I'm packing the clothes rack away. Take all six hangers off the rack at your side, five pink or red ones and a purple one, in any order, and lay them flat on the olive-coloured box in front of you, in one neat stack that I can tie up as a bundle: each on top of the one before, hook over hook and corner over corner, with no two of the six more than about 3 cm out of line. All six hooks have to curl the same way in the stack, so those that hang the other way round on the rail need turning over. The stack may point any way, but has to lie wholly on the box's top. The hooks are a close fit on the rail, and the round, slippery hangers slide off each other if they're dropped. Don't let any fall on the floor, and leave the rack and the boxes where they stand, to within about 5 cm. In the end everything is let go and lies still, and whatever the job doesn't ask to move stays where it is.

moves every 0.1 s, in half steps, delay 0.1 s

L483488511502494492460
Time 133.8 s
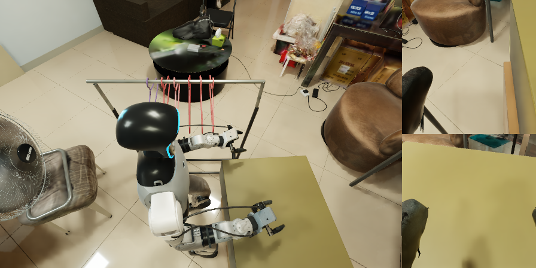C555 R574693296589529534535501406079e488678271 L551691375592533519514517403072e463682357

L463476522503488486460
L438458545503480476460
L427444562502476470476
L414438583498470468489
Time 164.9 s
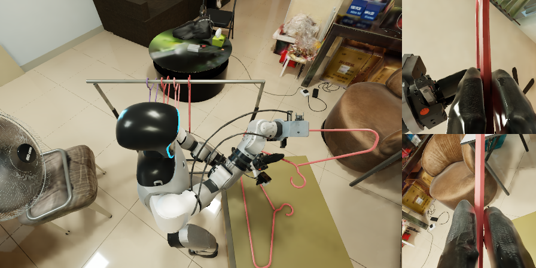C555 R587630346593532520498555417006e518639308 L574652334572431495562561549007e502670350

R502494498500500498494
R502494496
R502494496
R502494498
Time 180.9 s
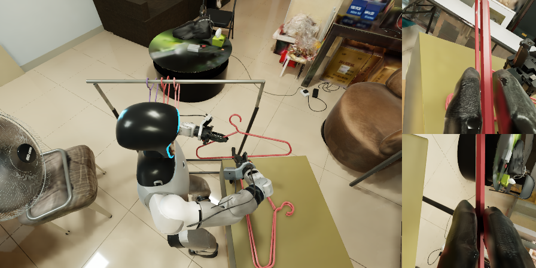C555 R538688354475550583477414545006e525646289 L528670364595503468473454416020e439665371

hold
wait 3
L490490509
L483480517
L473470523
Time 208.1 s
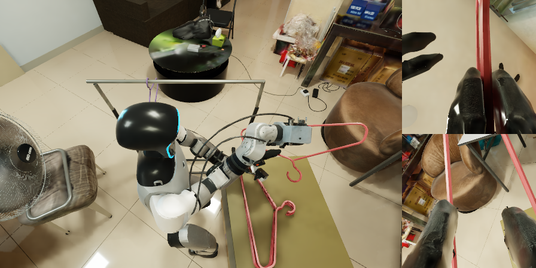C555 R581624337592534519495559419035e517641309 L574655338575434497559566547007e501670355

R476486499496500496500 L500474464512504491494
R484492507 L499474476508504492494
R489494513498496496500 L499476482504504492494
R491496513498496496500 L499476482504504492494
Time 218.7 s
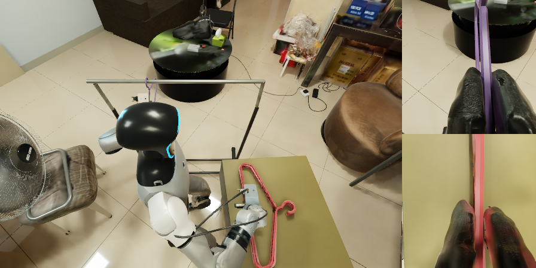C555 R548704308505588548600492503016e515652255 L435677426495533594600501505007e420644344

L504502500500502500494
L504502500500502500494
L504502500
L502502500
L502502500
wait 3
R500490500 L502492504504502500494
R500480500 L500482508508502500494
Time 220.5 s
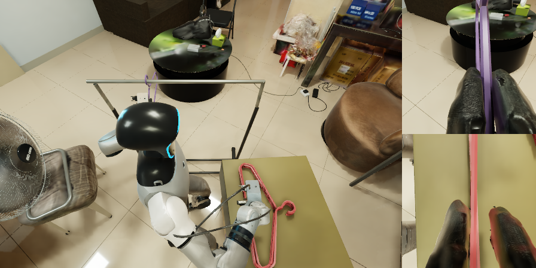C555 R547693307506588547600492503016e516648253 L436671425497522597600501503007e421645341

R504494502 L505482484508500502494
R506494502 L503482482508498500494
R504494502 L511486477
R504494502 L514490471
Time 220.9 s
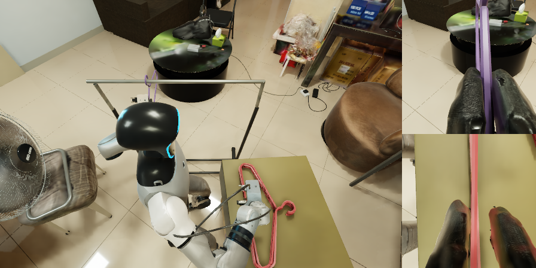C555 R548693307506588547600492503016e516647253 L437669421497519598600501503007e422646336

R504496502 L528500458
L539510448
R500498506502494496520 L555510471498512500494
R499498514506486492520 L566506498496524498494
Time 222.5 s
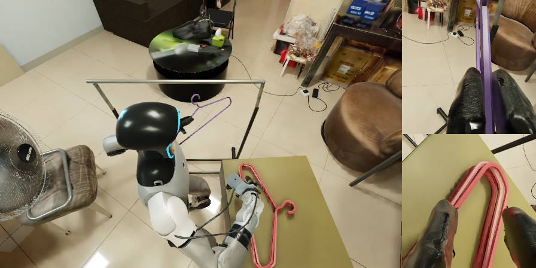C555 R543688329503565576549433555035e517651257 L496675392587516547550473417007e423652348

R472486538518448463500 L596492419485560479494
R470484536518448463500 L594490421483558481494
R470484532516448463500 L590488423481558481494
R470482530516448465500 L586486423481558483494
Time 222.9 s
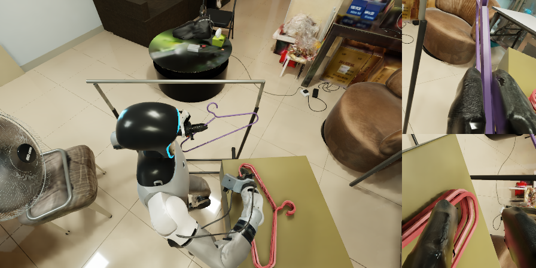C555 R539684336492556582513419557035e520651262 L513673380599507511513463408007e427657359

R471480528516450469500 L578484428481556485494
R471482524515454473500 L570484430483552487494
R477488515509462477500 L555488439483542489494
R481488513507468482500 L543492444485536491494
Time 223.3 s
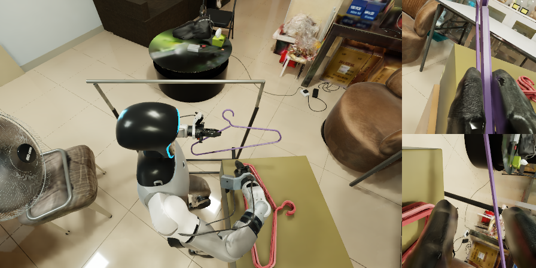C555 R536681340481552583487415550035e523649266 L524671370599500484486458410007e434662367

R488490509505478488500 L528494456488524495494
R490494507506484492500 L520496467492518496494
R494496504504492496500 L511492479494510496494
R496498504 L507492486496506496494
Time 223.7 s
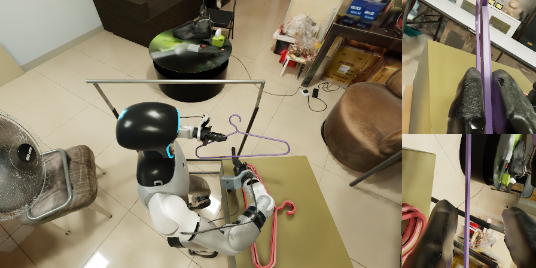C555 R534679341475551582476414546035e524647269 L528672365596498473476455414007e438665371

R496498502 L503492490496504496494
R496498502 L504490492496504496494
R496496504 L504490494
R498498502 L504490494
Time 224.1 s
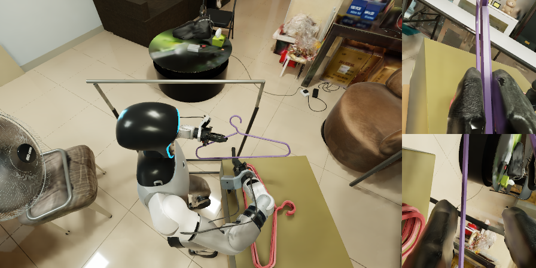C555 R534679341475551582476414546035e524647269 L528671365596498473475454415007e439665371

L504492494
L502494496
L502496496
hold
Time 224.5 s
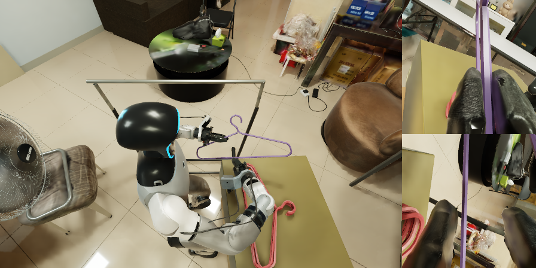C555 R534679341475551582476414545035e524647270 L528671364596496472473453416007e439665371

hold
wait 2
R507518514498502502500
R511532525498504504500
R513536519
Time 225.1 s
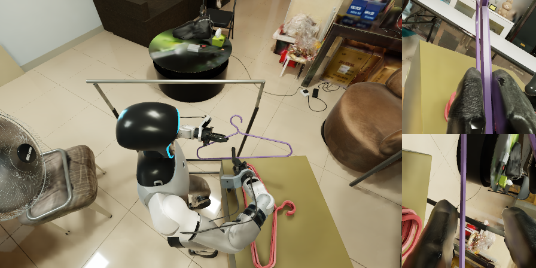C555 R534681344474549583478413544035e524648272 L528670364596496472473453416007e439665371

R519532515
R515524517
R509522522
R511520511
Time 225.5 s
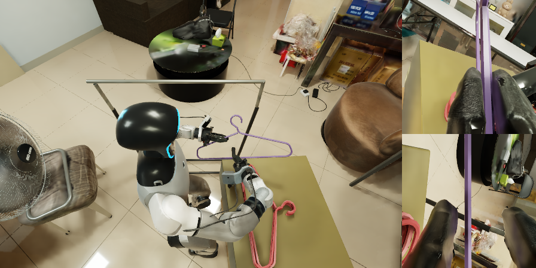C555 R536684348475549583479413545035e525648279 L528670364596496472473453416007e439665371

R509518510496500498491
R506516508498500498491
R506516508498500498494
R506514508
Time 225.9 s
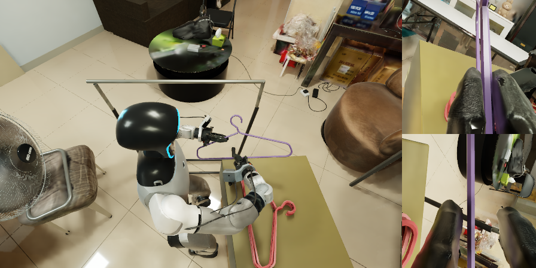C555 R537686351475549584479413545026e525648283 L528670364596496472473453416007e439665371

R504512506496500498494
R504514504496500498495
R504512502496500498476
R502510500496500498478
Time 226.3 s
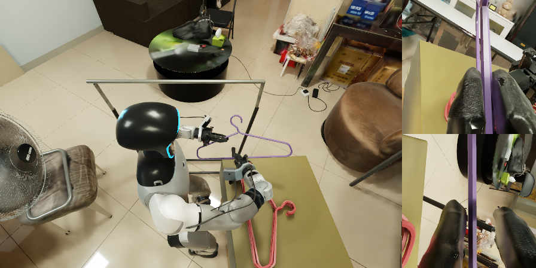C555 R538688352476551583478414546008e525647286 L528670364596496472473453416007e439665371

R500504498498500500491
R500502500500498500494
R500500500500498500494
R500500500500500500494
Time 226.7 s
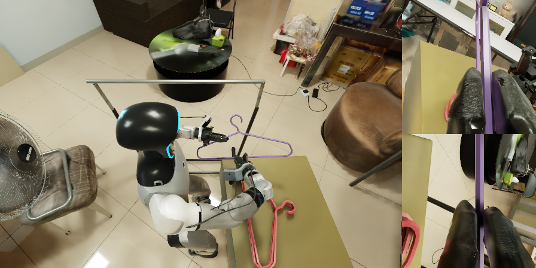C555 R538688352475551582478414547006e525647286 L528670364596496472474453416007e439665371

hold
hold
hold
hold
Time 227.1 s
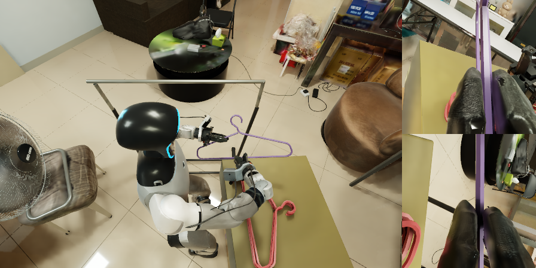C555 R538688352475551582478414547006e525647286 L528670364596496472473453416007e439665371

L498500502500500500516
L498500502500500500516
L500500502500498500512
hold
hold
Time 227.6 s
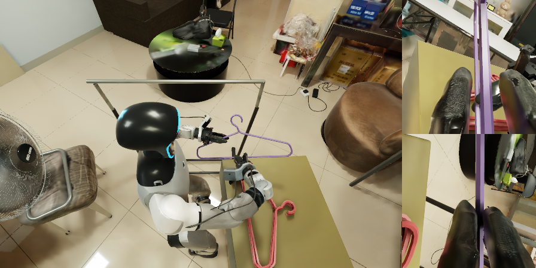C555 R538688352475550583479414546006e525647286 L528670364596496472473453416021e439665371

hold
hold
L490490509
L481480515
L471470524
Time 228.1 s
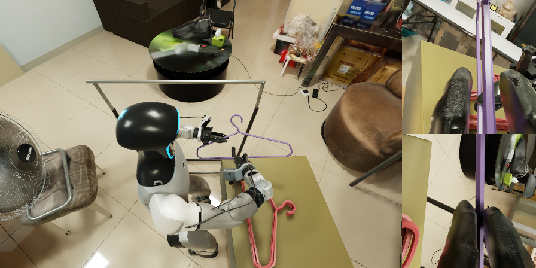C555 R538688352475551583479414546006e525647286 L526669366596497472474453416021e437663371

L469464526
R506502494498506504494 L479472521
R509504487495514510494 L491482515
R515502477491526519494 L495490512
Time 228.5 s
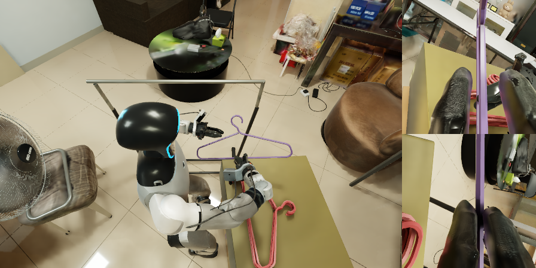C555 R538689351476552582482415549006e524648284 L523666368596496472474453416021e434659372

R521500473489532525494 L493498512
R524496467490540529494 L491500517
R524496467488542531494 L491500517
R522494463486544533494 L491500519
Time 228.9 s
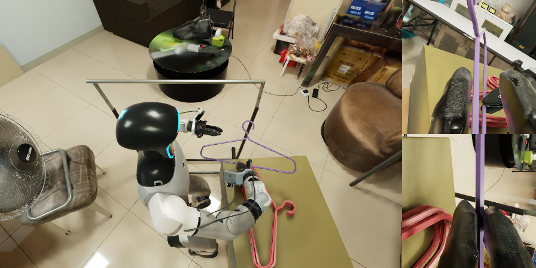C555 R542692343488558581513420559006e522654275 L521665370596496472473453416021e433658372

R524492465486546533494 L491500519
R520494463486546535494 L491500519
R520496459486546535494 L489500519
R518498455484546533494 L489500519
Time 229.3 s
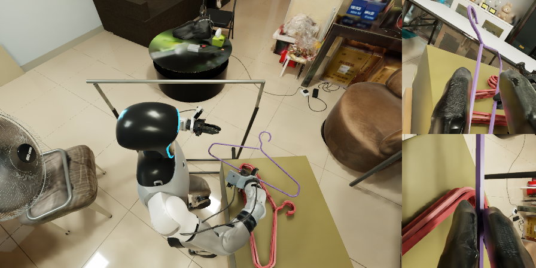C555 R546693336497565576545433559006e518657267 L519666373596496472473453416021e432657372

R517500451484546533494 L489500521
R515500451484546533494 L491500521
R513502449482546535494 L491500521
R509502447482546535494 L489500521
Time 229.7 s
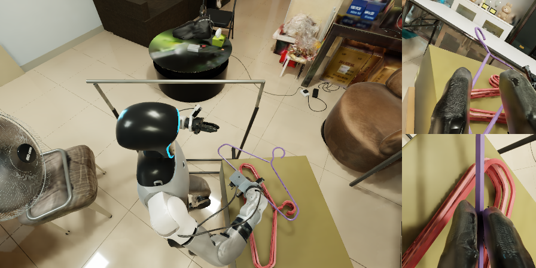C555 R548694328502572569569449551006e516657262 L518666375596496472473453416021e432656372

R507502446482548533494 L489500521
R503504444482548533494 L489498521
R503502444482548533494 L489498521
R501502446484544531494 L489498519
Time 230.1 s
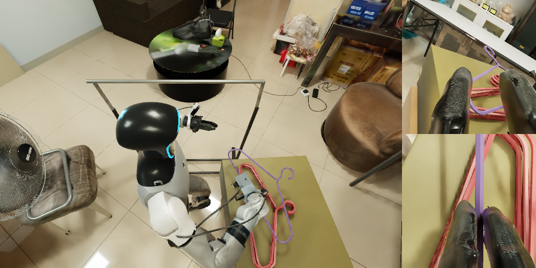C555 R548695317504581558592474530006e515656258 L516666378596496472473453416021e431655372

R501502448483540527494 L491500519
R500502454485534523494 L493498516
R500502462487528519494 L493498514
R503498474493520512494 L495500512
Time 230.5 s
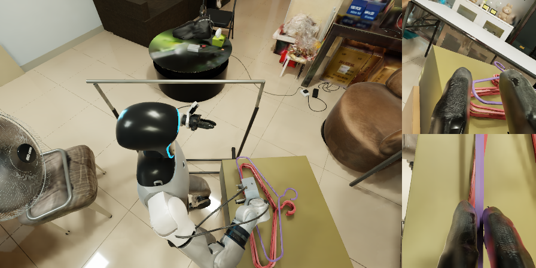C555 R547696311502586550599490513006e514655257 L515666379596495472473453416021e431654372

R505496480494514506494 L497500510
R505494488496508500494 L498500508
R506494492 L498498508
R506496496 L498498508
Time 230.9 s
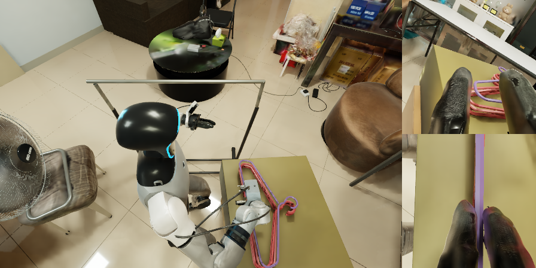C555 R547696309502587549599493509006e514655256 L514666380596495472473453416021e431654372

R506496496 L498498508
R506496496 L500500504
R506496496 L500500502
R506496496
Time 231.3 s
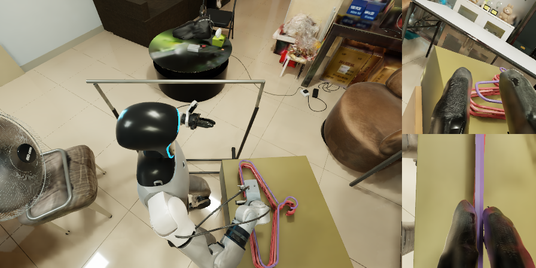C555 R547696309502587549599493509006e514655256 L514665380596495472473453416021e431654372

R504498498
hold
hold
hold
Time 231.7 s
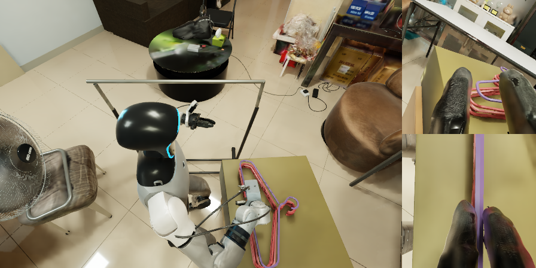C555 R547695309503587549599492509006e514655256 L514665380596496472474453416021e431654372

hold
R502508498500500502494
R504516498
R504516498
R500520500
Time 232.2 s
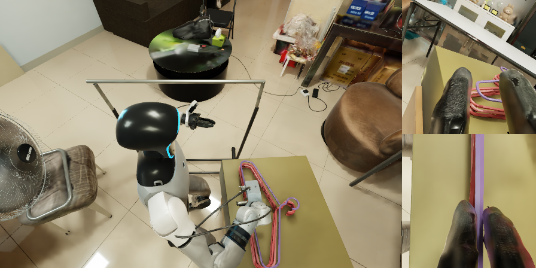C555 R548697308503587549599492509006e514655256 L514665380596496472474453416021e431654372

R498522500
R496524500
R496518500
R496518500
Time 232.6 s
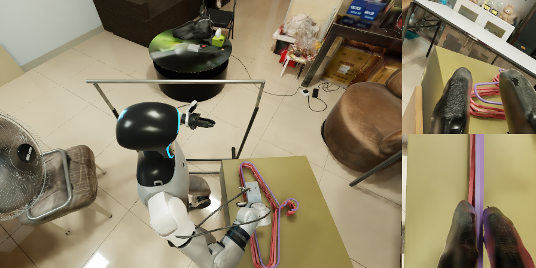C555 R549699308503587549599492509006e514656257 L514665380596496472474453416021e431654372

R496518502
R496516502
R496514502
R496510500500500504514
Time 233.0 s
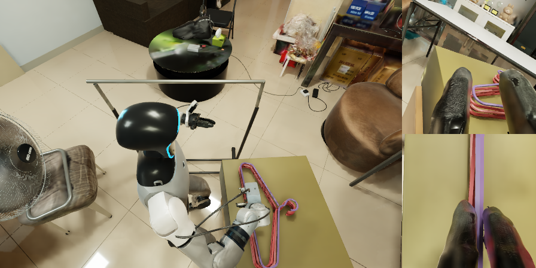C555 R549701308503587549599492509007e514657257 L514666380596496472474453416021e431654372

R494508500500500504510
R494506500500500502507
R494506502
R494504502
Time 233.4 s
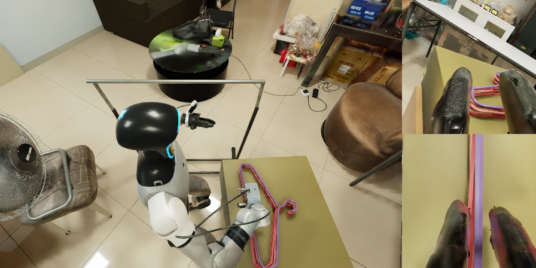C555 R548701308503587549599492509016e513657257 L514666380596496472474453416021e431654372

R496502500
hold
hold
hold
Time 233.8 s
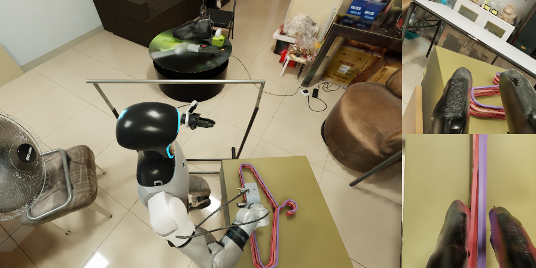C555 R548702308502587549599492509016e513657257 L514666380596496472474453416021e431654372

hold
R500488500
R502476500
R504450496500500500508
R503430490502500500508
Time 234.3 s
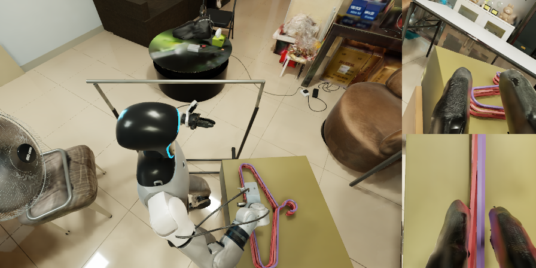C555 R549697308503588548599492509020e514654256 L514666380596496472474453416022e431654372

R505422478502500500529
R504424468502502502525
R504440468502500502514
R506454470
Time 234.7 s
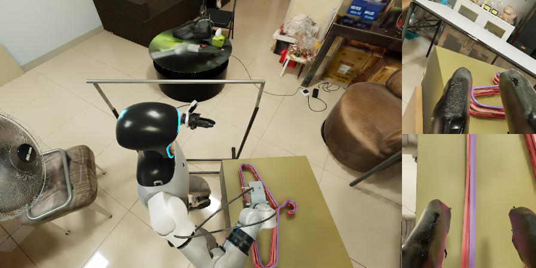C555 R549686302502588548599493508047e515650253 L514666380596496472474453416022e431654372

R505474484
R506484494
R504492500
R504494498
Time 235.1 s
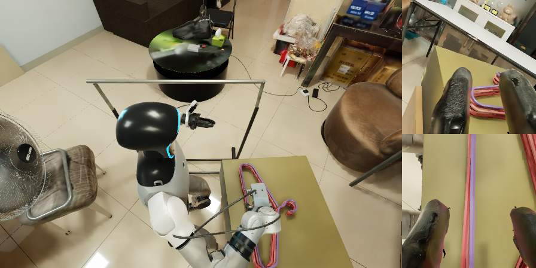C555 R549684301502587549599493509047e515648251 L514666380596496472474453416022e431654372

R506494498
R504494498
R502496500
hold
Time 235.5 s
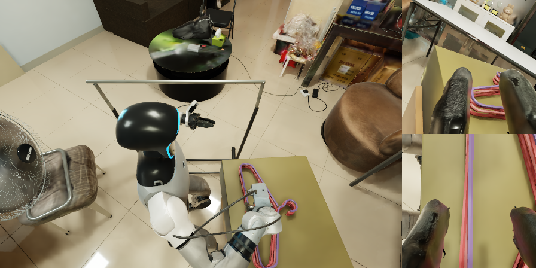C555 R550683301502587549599492509047e515648251 L514666380596496472474453416022e431654372

hold
hold
hold
hold
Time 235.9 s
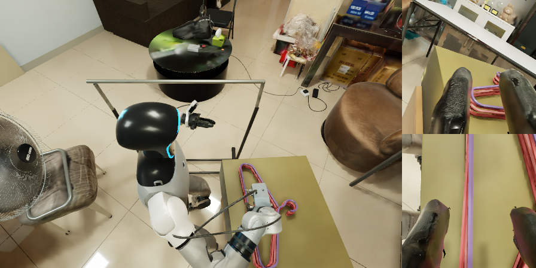C555 R550683301502587549599493508047e515648251 L514666380596496472474453416022e431654372

hold
hold
hold
hold
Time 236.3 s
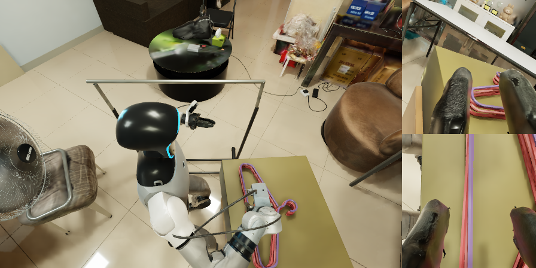C555 R550683301502587549599492508047e515648251 L514666380596496472474453416022e431654372

hold
hold
hold
hold
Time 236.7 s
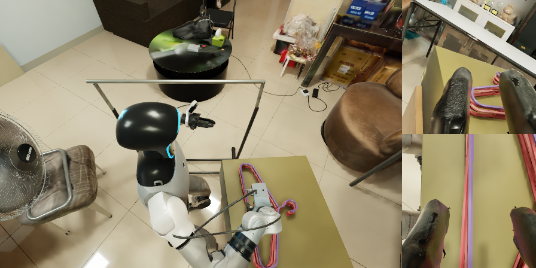C555 R550683301502587549599492508047e515648251 L514666380596496472474453416022e431654372

done
